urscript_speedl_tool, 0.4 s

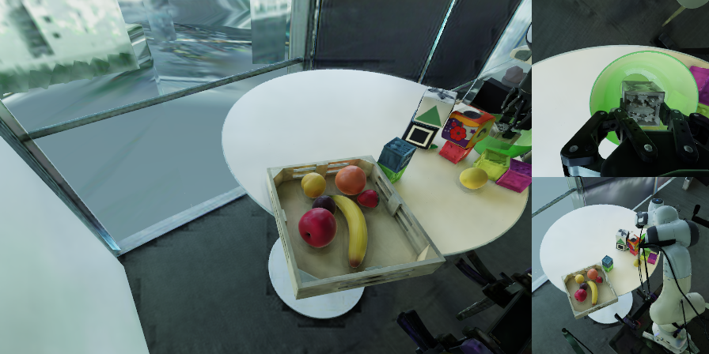R 667 423 590, 0 100 -2, -29 -2 -96, 50. Camera 503, 0 72 69, 100 0 0

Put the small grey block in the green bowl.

speedl(in_tool([0.002, 0.013, 0.025, 0.00, 0.00, 0.00]), a=5)
rq_move(225)
